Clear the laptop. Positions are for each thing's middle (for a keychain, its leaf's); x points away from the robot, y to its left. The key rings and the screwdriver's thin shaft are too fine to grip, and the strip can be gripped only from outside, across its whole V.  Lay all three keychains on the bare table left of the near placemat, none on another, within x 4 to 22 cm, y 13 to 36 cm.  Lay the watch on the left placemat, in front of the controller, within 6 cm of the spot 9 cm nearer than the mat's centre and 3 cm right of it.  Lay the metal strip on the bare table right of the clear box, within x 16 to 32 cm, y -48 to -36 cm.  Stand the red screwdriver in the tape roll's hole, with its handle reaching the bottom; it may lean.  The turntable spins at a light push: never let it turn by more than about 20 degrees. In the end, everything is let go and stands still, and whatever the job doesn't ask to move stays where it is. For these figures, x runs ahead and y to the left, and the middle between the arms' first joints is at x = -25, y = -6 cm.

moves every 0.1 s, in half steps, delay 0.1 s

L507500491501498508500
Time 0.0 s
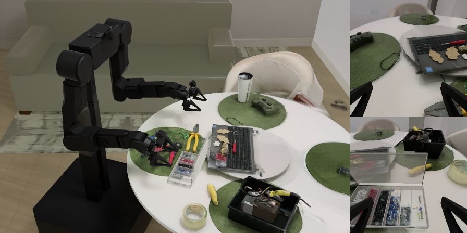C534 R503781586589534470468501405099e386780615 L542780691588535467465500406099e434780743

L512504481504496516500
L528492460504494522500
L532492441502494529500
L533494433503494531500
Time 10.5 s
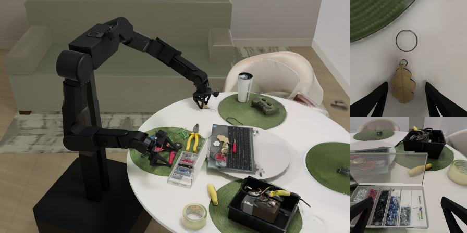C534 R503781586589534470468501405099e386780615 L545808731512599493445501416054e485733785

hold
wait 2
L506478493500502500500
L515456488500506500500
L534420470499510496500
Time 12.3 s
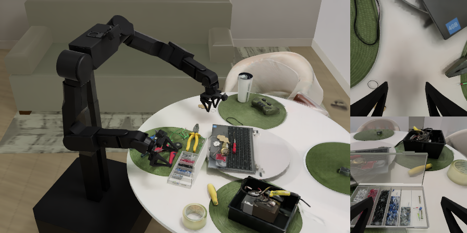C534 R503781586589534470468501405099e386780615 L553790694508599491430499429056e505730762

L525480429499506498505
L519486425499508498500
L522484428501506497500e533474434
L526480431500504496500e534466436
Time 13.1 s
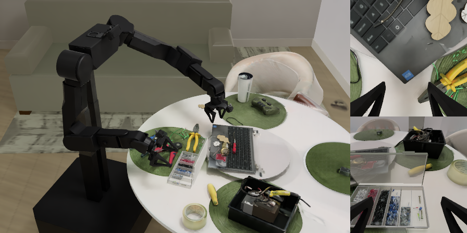C534 R503781586589534470468501405099e386780615 L557788666506599490422499437061e515726737

L528490430499504498500e519468423
L527494439501504497500e516466428
L526488465502502495500
L523498477500500496500
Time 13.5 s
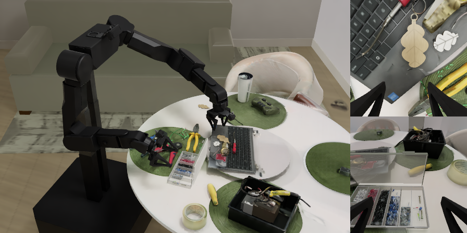C534 R503781586589534470468501405099e386780615 L559789652505599489419498441061e517723723

L522508484
L521508482501500497500
L517502477
L520498484501500497500
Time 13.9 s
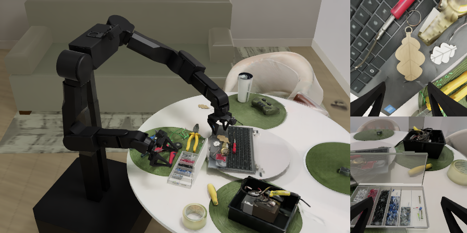C534 R503781586589534470468501405099e386780615 L560793647504599489418497443061e517723717

L520494491e506476476
L522490490500500496500e507476478
L520488491
L519490487
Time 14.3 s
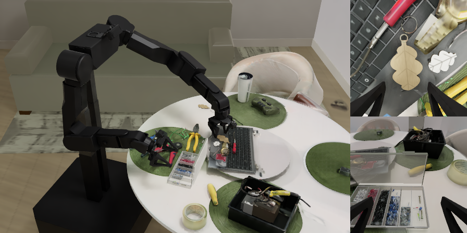C534 R503781586589534470468501405099e386780615 L560795645504599490418497444061e517722712

L515492488
L517488494
L517486500
L517484500
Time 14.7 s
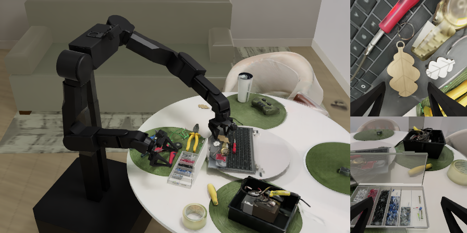C534 R503781586589534470468501405099e386780615 L561796643504599489417497444061e517722709

L517482500
L515482499
L512484498
L506492500
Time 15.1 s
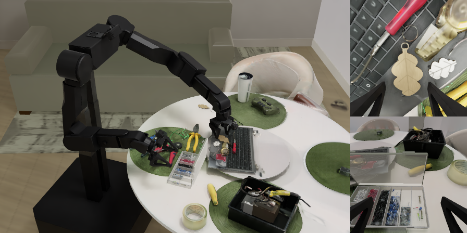C534 R503781586589534470468501405099e386780615 L562795643505599490418498443061e517721709

hold
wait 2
L498506501499502498500
L494512502
L491518503
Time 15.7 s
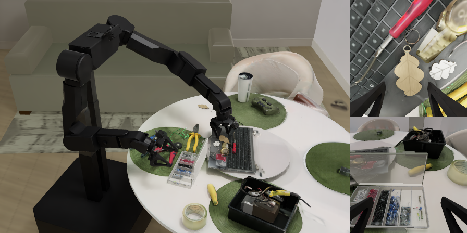C534 R503781586589534470468501405099e386780615 L563794643507599489417499444061e517720709

L487516500
L487520500498502501500
L490526502
L486526503
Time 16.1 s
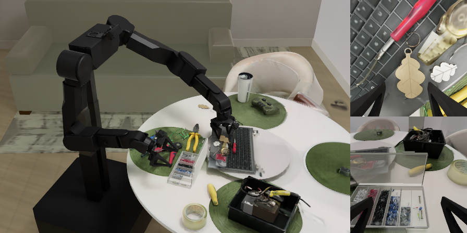C534 R503781586589534470468501405099e386780615 L564794642509599487417500444061e517720709

L491524505
L496524506
L493520505
L489516500
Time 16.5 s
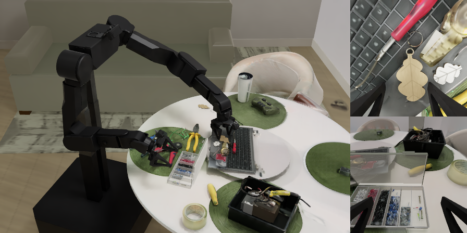C534 R503781586589534470468501405099e386780615 L564796643509599487417500444061e517721709

L487514499
L487514499
L487514499
L489514498
L491510499
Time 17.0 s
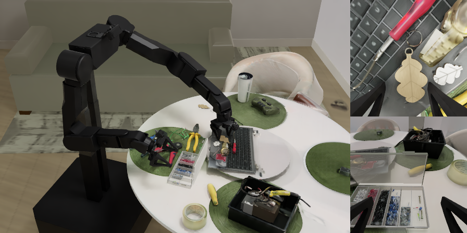C534 R503781586589534470468501405099e386780615 L563797643508599488417500444061e517721709

L498504501
hold
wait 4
L501498502
L501498502499498498460
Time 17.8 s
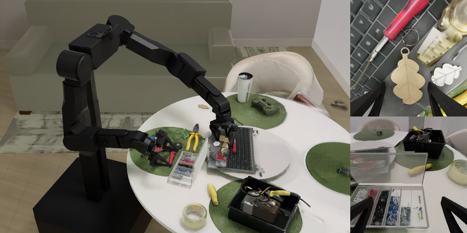C534 R503781586589534470468501405099e386780615 L563798643507599488417499444061e516722708

L501498502499500498460
L498500501500502500460
L497500499500502500460
L498500501500500500460
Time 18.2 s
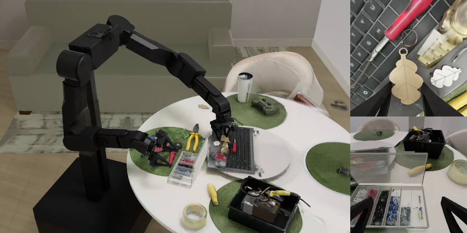C534 R503781586589534470468501405099e386780615 L563798643508599488417500444042e516722708

L499498503500500500460
L507478502499502498490
L518456502496502495490
L524446532496496495490
